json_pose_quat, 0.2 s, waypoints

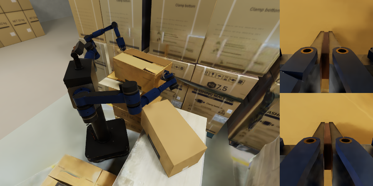R 637 -39 495, 25 81 -54, -42 -41 -81, 0. L 371 497 499, 24 -43 -87, 80 60 -8, 0. Camera 195 -957 1150, 18 73 -66, 97 -24 0
{"right": {"position": [0.637, -0.039, 0.495], "rotation": [0.481, -0.840, 0.250, -0.003], "gripper": 0.000}, "left": {"position": [0.371, 0.497, 0.499], "rotation": [0.207, 0.425, 0.869, -0.145], "gripper": 0.000}}

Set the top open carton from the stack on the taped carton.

{"right": {"position": [0.635, -0.052, 0.495], "rotation": [0.488, -0.838, 0.242, -0.002]}, "left": {"position": [0.377, 0.486, 0.499], "rotation": [0.207, 0.420, 0.871, -0.151]}}
